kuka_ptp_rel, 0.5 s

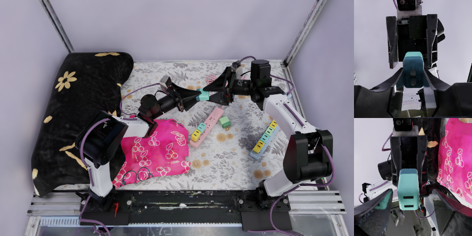R joints 8 90 67 -10 -59 59, 344 -92 269, 31 91 -27, -4 -27 -96, 57. L joints -33 108 50 71 29 -106, 340 -52 263, 45 -87 20, 4 24 97, 27. Camera -178 19 964, 51 1 -86, 0 -100 -1

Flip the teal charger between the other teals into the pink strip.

R: PTP_REL {A1 0.27, A2 -0.13, A3 -0.03, A4 0.00, A5 0.16, A6 0.18}
R: GRIP(56.6)
L: GRIP(12.8)
